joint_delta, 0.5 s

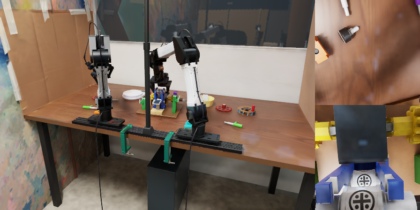R joints 50 108 88 -56 13 46, 296 41 139, 32 2 -95, 3 -100 -1, 84. L joints 32 69 66 -73 1 -52, 195 374 205, 20 12 -97, 98 -10 19, 94. Camera -982 -405 575, 88 32 -36, 34 -94 0

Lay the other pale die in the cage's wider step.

R498508482524496499460 L500500500500500500501
